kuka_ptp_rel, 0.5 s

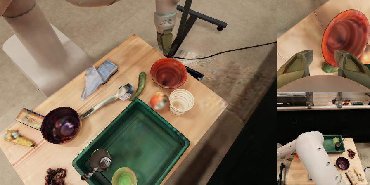R joints 39 52 49 75 -60 82 42, 563 309 106, 35 -23 -91, 75 -52 42, 78. Camera 833 -151 719, -31 34 -89, 74 67 0

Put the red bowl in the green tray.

PTP_REL {A1 -0.49, A2 2.52, A3 -1.10, A4 -0.47, A5 -1.69, A6 -2.08, A7 -0.12}
GRIP(77.4)
